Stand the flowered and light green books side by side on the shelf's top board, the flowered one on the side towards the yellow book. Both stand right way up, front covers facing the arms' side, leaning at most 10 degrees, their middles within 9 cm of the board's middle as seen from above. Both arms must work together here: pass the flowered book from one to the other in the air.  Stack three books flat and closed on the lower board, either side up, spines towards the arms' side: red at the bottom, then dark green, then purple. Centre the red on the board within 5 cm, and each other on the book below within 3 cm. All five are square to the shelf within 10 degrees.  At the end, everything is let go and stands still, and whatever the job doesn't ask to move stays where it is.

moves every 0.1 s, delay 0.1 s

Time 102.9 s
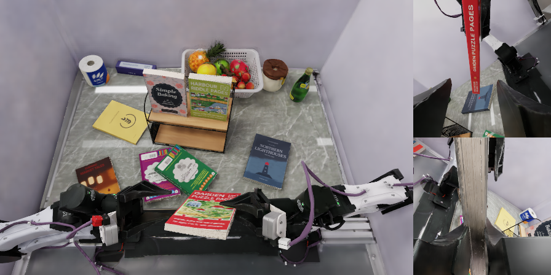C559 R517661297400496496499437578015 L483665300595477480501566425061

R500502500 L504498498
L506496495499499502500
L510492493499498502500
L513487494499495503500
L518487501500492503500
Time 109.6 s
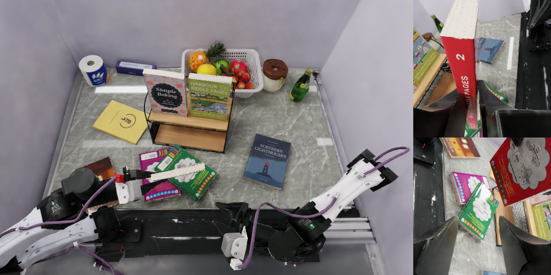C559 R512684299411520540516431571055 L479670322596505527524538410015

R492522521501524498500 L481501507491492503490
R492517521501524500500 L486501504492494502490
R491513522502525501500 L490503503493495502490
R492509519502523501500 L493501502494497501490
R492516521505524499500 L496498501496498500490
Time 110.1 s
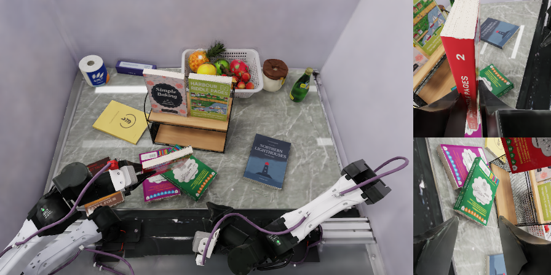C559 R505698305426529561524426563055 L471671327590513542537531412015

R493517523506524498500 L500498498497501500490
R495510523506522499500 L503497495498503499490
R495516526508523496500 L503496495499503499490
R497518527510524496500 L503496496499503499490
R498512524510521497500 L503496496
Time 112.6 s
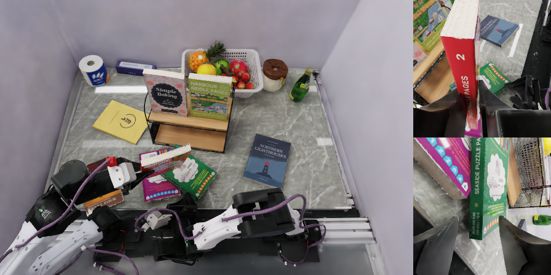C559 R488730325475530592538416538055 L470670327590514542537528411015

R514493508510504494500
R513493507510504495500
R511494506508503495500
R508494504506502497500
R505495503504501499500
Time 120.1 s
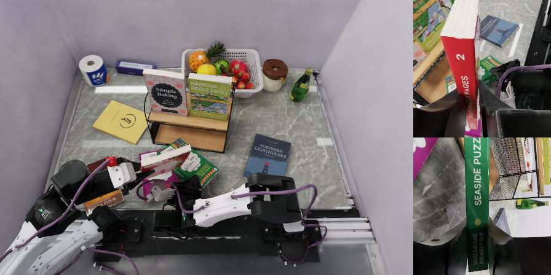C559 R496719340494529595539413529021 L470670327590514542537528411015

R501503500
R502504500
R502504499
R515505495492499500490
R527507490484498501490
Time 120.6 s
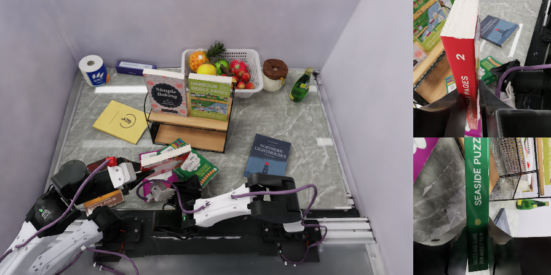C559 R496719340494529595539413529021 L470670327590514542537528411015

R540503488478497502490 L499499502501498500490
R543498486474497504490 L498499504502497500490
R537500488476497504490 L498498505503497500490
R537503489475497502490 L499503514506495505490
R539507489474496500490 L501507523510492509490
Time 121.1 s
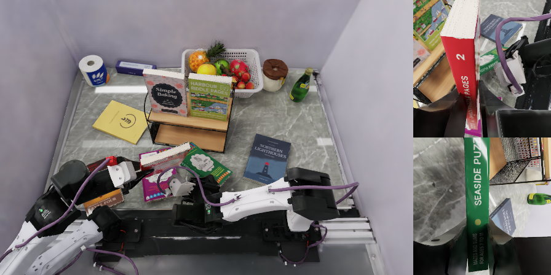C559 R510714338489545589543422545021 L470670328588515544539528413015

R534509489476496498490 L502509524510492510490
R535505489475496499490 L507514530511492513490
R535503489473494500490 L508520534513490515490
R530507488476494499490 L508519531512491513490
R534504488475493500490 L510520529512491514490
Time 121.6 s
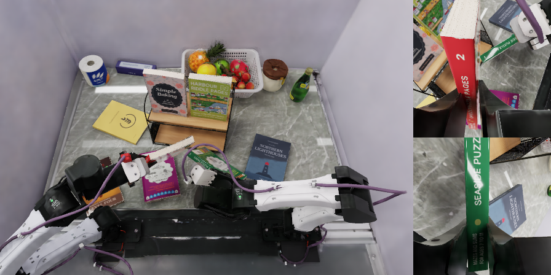C559 R525710339486563577548437561021 L472675336582522553541541419015

R532503486473492501490 L510517528513491514490
R526506486475492501490 L508511525512491511490
R529502486475493504490 L510515524512491512490
R527500483475492506490 L509518523512490513490
R522501483476492507490 L509516521512491511490
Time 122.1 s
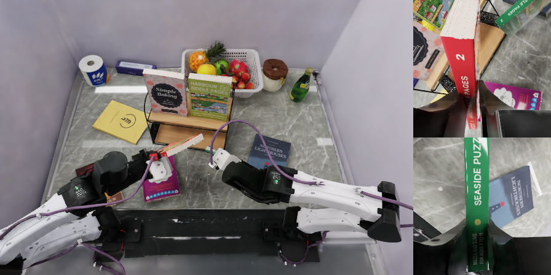C559 R540706340482575563553453571021 L476682344573531561539555426015

R523495487479496510490 L510519520512491512490
R519491488481497513490 L509519520512490513490
R511489490484497513490 L507515517511490511490
R510482494488500515490 L507516515512490512490
R507476498492501517490 L506519514513489513490
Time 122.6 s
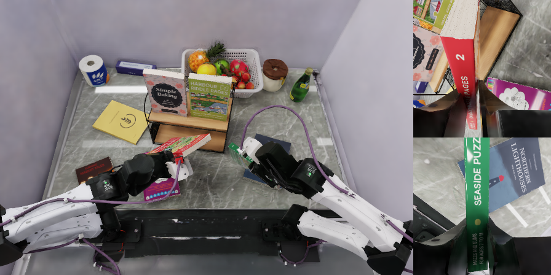C559 R558704339482583553565469570021 L482692350561538570533568434015

R500477499494500517490 L502515511512490511490
R501477502496502516490 L503518511512489513490
R497478502496500515490 L502520511513488515490
R489482502496497514490 L502526511515486518490
R484485503498495512490 L501531508515486520490
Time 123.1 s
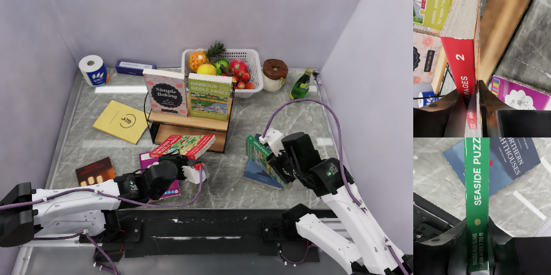C559 R568698340484583554578477559021 L487701354547539579525580445015

R475489501499490511490 L497529506515486521490
R473490501499490511490 L496524505515486519490
R474490502499490511490 L493513504513489514490
R474490503499491511490 L492510503512490512490
R476490503500492511490 L491506502511491511490
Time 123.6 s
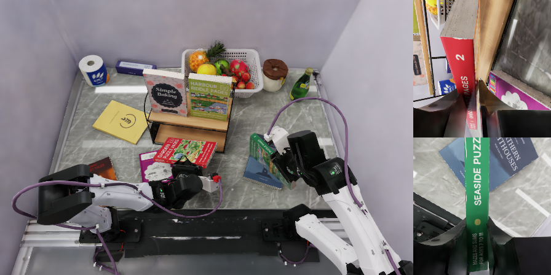C559 R569697340484583553579479558021 L491714355530539587509590457015

R480492502500493509490 L492509500510492512490
R484496502499494507490 L492511499508493513490
R488497501500496506490 L492504499507494510490
R492498501500497504490 L492500499507494508490
R496498501 L493499499507495508490
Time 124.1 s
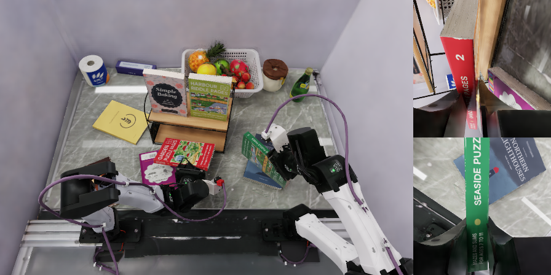C559 R565695340474582552576484563021 L491720356522536591502593463015

L494500499506495508490
L494503498506495510490
L494503498506495510490
L493500498506495509490
L492498498505496507490
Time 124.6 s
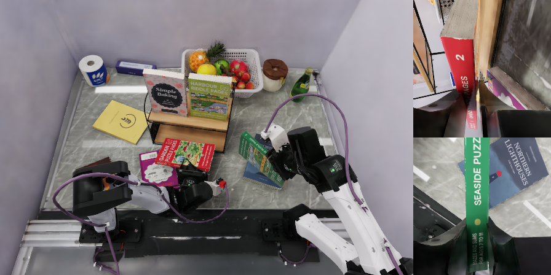C559 R563695341472581551575486564021 L492723356518534592498594466015

L491494498505496506490
L491493498504496505490
L491494498504497505490
L491495497504497506490
L491496497503497506490
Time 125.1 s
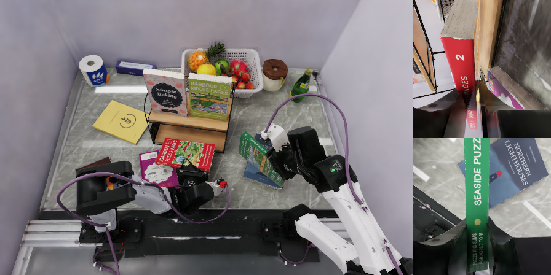C559 R563695341472581551575486564021 L492723356517533593497595467015

L492498498502498504490
L493499499501498504490
L495500500
L496501500
L498501500
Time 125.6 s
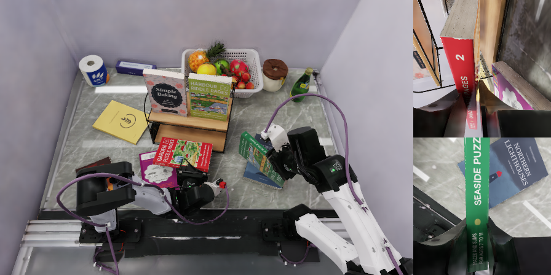C559 R563695341472581551575486564021 L490722356513530594494595470015

hold
hold
hold
hold
L506500507499502498490
L513501514499504497490
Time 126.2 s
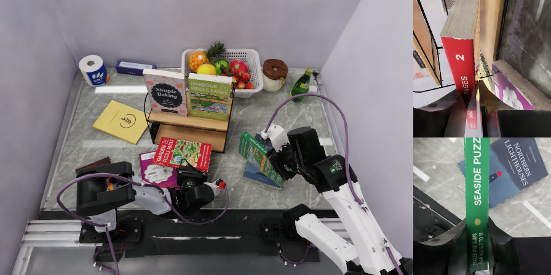C559 R563695341472581551575486564021 L490722356513531594493595470015

L516502524499505497490
L518503533500505497490
L519505539500504497490
L521505541500505497490
L521504542500505496490
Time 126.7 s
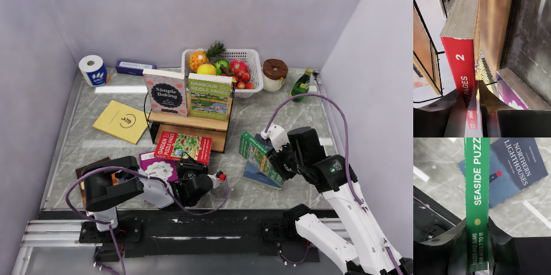C559 R563695341472581551575486564021 L491723365512531594491595470015

L521505542500505495490
L520507541500505496490
L520508538500505496490
L518506529500506495490
L517505525501505495490
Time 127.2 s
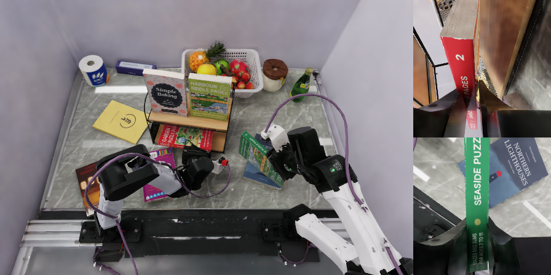C559 R563695341472581551575486564021 L493726379510532594491594469015

L515504522501505495490
L515504523501504495490
L513503519501503494490
L513503516501503494490
L513504514501503494490
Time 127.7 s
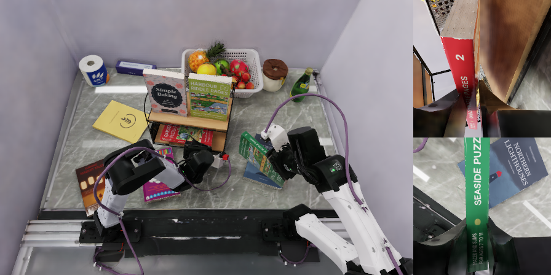C559 R563695341472581551575486564021 L494728385510533594490594468015

L512505513501503495490
L511506513501503495490
L511506514501503495490
L511505514501504494490
L512503512502504494490
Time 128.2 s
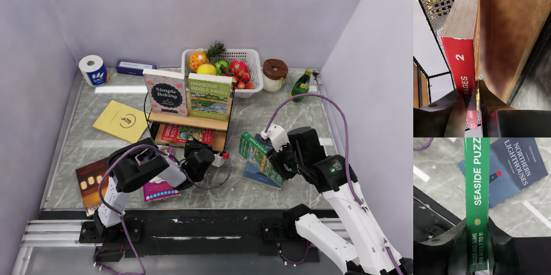C559 R563695341472581551575486564021 L495730387509533594490594468015

L511502510501504495490
L511502508501504495490
L511501507501504496490
L510501507501504496490
L510501507501504496490
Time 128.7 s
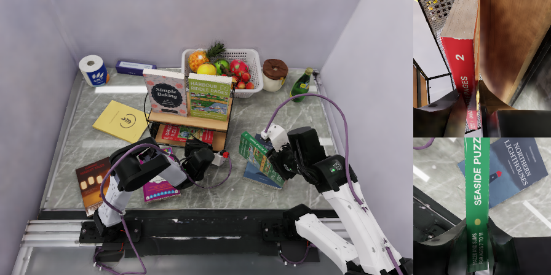C559 R563695341472581551575486564021 L495731388510532594491594468015

L509501506501503496490
L507500504500502497490
L504500502
L502499501
hold
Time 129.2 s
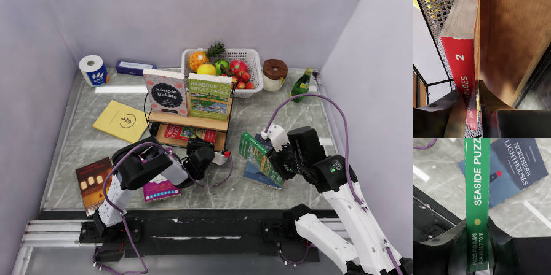C559 R563695341472581551575486564021 L497731389514532594493595469015

hold
hold
L499501499496500500523
L499504498491500501523
L499506497485500502521
L498507495480500503500
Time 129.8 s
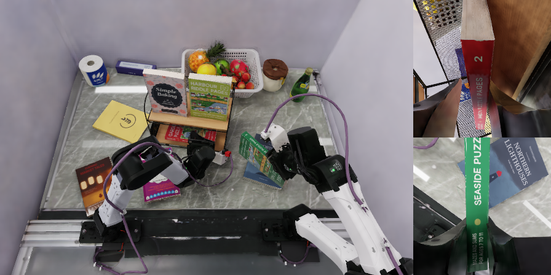C559 R563695341472581551575486564021 L498732390513535593492594466036

L497504491480500503500
L495505486481500503500
L492508478483500503500
L491510473486500504500
L491507471490500503500
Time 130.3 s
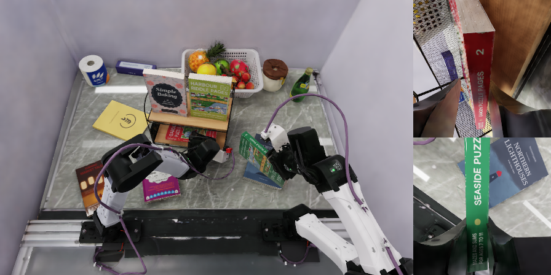C559 R563695341472581551575486564021 L498733389512550586491586451037

L492504469493500502500
L491500465495501502500
L489496464496500502500
L487484467496498499500
L485474471496496496500
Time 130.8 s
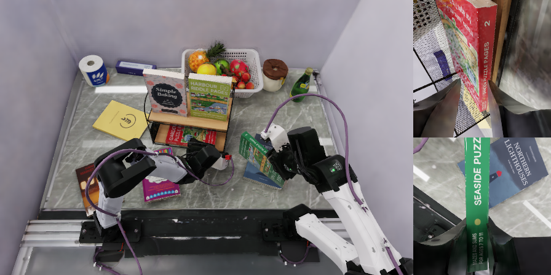C559 R563695341472581551575486564021 L497732380514555582490584446037

R499499502501501500490 L480468476493494492500
R499498504502502501490 L476468478489493489500
R490500506506498502490 L471472477484493487500
R480502508511495503490 L471476475481493485500
R479503508510495503490 L475487480482494489500
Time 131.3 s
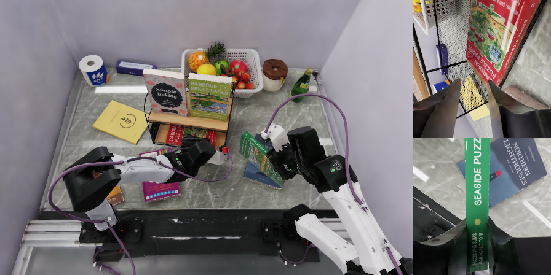C559 R563695341472581552575484564021 L494715375520555581508582443037

R471508510513492503490 L475487479483495489500
R467510514515492502490 L474488477483495488500
R469511516515493501490 L474490477484496489500
R462510518517492501490 L472483476484495486500
R460506523520494502490 L472482475484495485500
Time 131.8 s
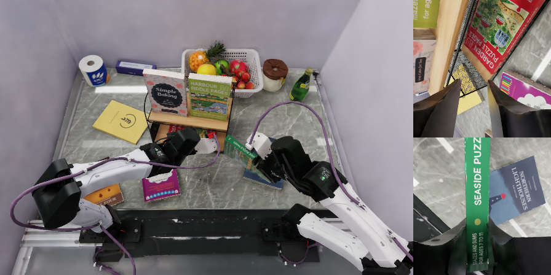C559 R552698342463574556563475574021 L486703372526560576527571435037

R463506523519496501490 L474490475484495488500
R459506522521495501490 L472493471483495487500
R458505523522496500490 L472497468481495486500
R464503521521497500490 L474502470482496489500
R462500519523497500490 L473502468481495487500
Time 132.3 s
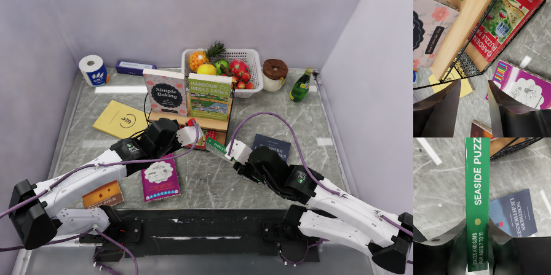C559 R538703346458565563552460575021 L477693367533562571545556431037

R460498520526498500490 L474504466479495486500
R468498516522499500490 L479508469481496489500
R466500513523498499490 L479510468479496488500
R466498513525499499490 L481514466478496486500
R462499511529498497490 L479519466475494485500
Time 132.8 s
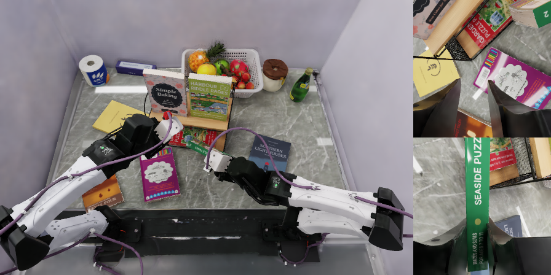C559 R525707350455554571542443570021 L467689361538565566559537429037

R459502506530497496490 L481521465474493484500
R464499505530497496490 L486528466472494484500
R467494505531498497490 L489535468471495484500
R472493504530498496490 L492540471470495484500
R475495503530498495490 L494543473470495483500
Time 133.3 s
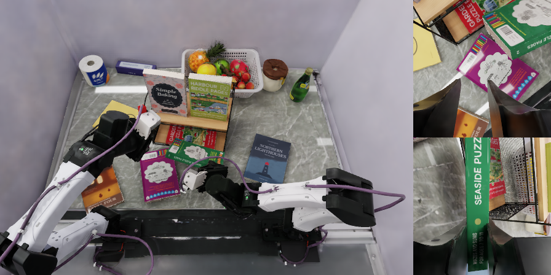C559 R508714350452539579525420555021 L458691357543568559573511433037

R480500504527499493490 L497543476471495482500
R484503505526499492490 L497544480471495482500
R491501508522500493490 L498546482471496481500
R494497509520501494490 L499544484473496480500
R499489506515502499490 L499542485475495478500
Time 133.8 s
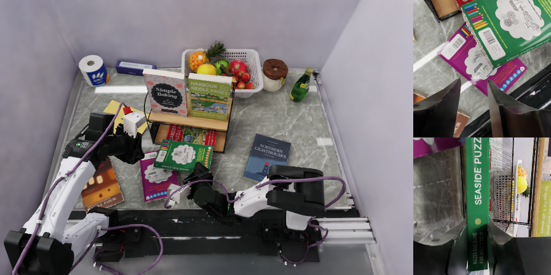C559 R499721352451527583505406534021 L452703356549574546581482444037

R502485504510503503490 L499540487477494477500
R504483502507503505490 L499538487478494475500
R505484501505504506490 L499538486479493474500
R506487501504504505490 L501534480479493474500
R506490500503504504490 L502530475478493474500
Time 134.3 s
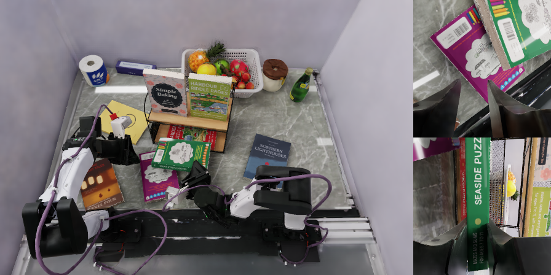C559 R497720353451521584503403526021 L445718357558572538581453464037

R506492500502503503490 L504518471478493475500
R504495499501502502490 L504509468477493475500
R503498498 L503510469478493475500
R502499498 L502514471479492474500
R501500498 L504517474481492474500
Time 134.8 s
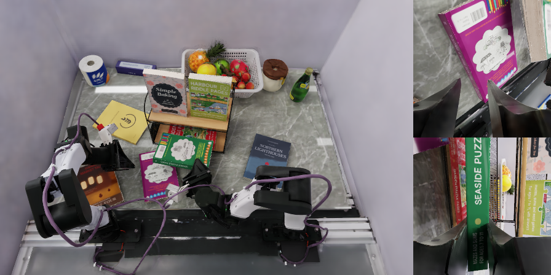C559 R498718354454517587507403523021 L439725354567566534573433487037

L508516475484493476500
L512512477487494478500
L514506480490496482500
L516503484493498485500
L519501485494500487500
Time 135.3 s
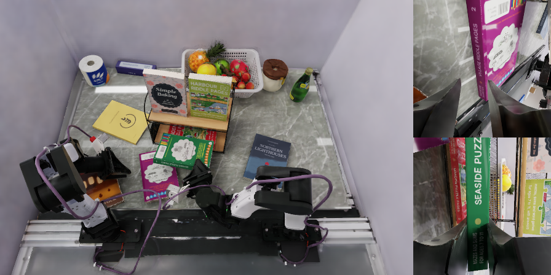C559 R499718354454517587507403523021 L435733352572561533563422505037

R499502499 L521502485494500487500
R499503499 L522503484494500487500
R499503499 L523503484493500487500
R499503499 L523503485493500487500
R500503500 L521500485492500488500
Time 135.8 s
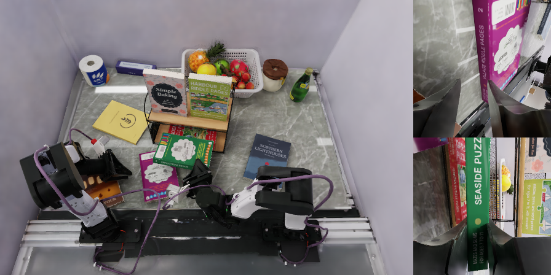C559 R499718354453517587507403523021 L435736352573559534562421504037

R499502500 L521497485492500488500
L520494484492500488500
L520494484492500488500
L520494483492500488500
L520494483492500488500
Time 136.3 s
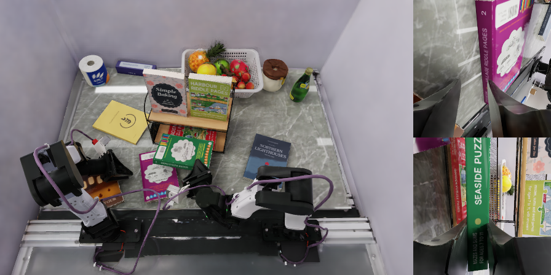C559 R499718353453518586506403523021 L436738352573559534561421504037

L518494484492500489500
L513494488493499491500
L508495492495499494500
L505497495497499497500
L502498497
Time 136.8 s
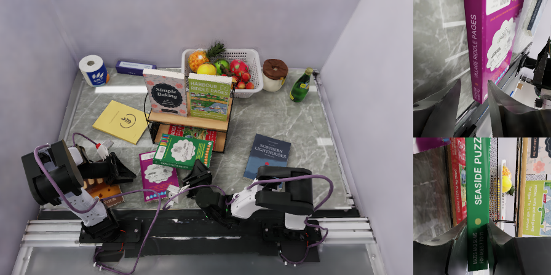C559 R499718353453518586506403523021 L440736348579554531554416509037

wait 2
L498500502
L498500502
L498500502
L498500502
L498500502
L498500502
L498501501
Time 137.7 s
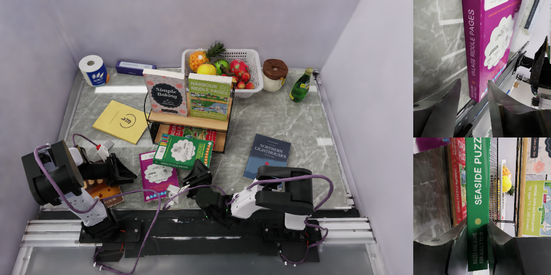C559 R499718353453518586506403523021 L441736348579553530552415511037

L499501501
L499501501
hold
L499501501
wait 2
R498501506500497500490
R495502512499494500490
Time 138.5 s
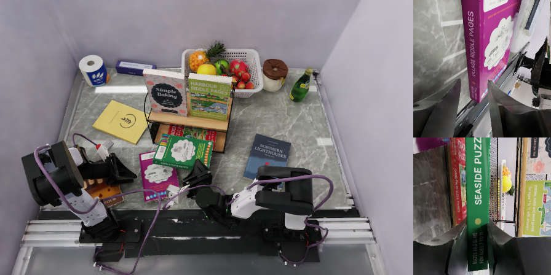C559 R499718353453518586506403523021 L441736348579553531553416510037

R495502521499493500490
R499501529500495501490
R501501534502496501490
R501502536502496501490
R500503536503496501490
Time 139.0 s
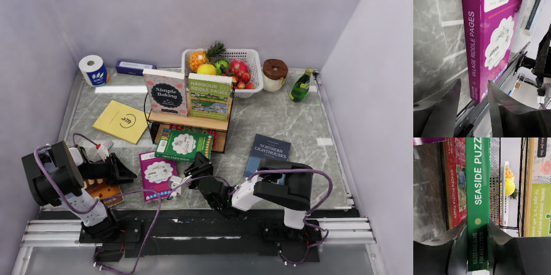C559 R500720363451520585505404526021 L441736348579553530553416510037

R499501537503496501490
R497499537503496503490
R495497535504496504490
R493493525504496504490
R493493521504496504490
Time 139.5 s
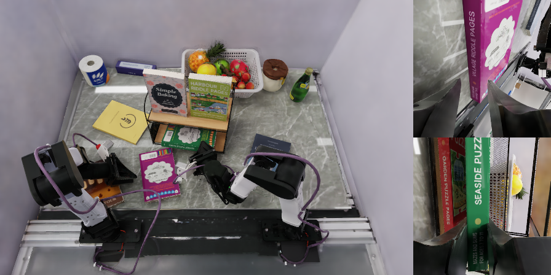C559 R504725377452523585503404528021 L441736348579554530553416510037

R493493517504497504490
R495494519504498504490
R497494516504499503490
R498495513504499502490
R498497511504499502490
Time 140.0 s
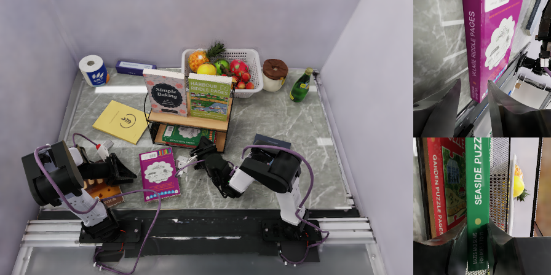C559 R504726382451522584504404527021 L441736348579554530553416510037

R498498510503500502490
R498498509503500502490
R499499509
R500501509
R500502511
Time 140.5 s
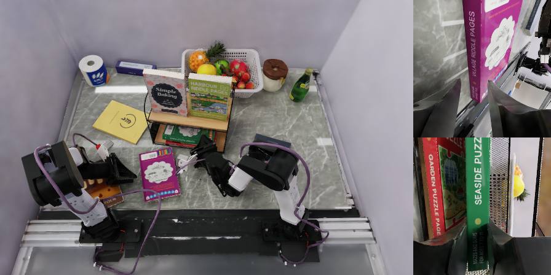C559 R504727384451520585506404526021 L441736348579554530553416510037

R500502509
R500501507
R499500504
R499500503
R499500503
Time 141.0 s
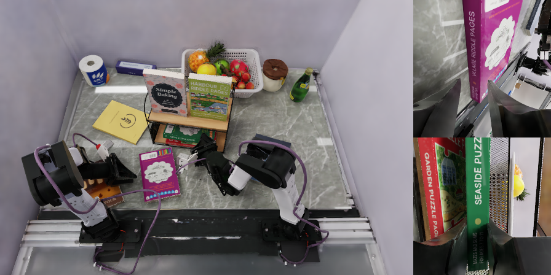C559 R504728386451519585506403525021 L441736348579554530553416510037

R499500503
R499500502
hold
hold
hold
